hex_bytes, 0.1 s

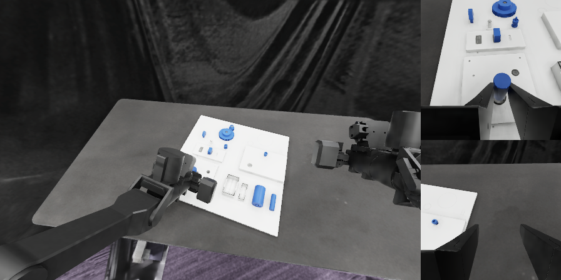R 336 382 274, 12 66 74, 99 0 -16, 46. L -59 497 278, 31 66 68, 91 0 -41, 13. Camera 555, -1 77 64, 100 1 0

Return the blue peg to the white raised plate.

80080080080080080075684D84A8177DD7E1817FFF
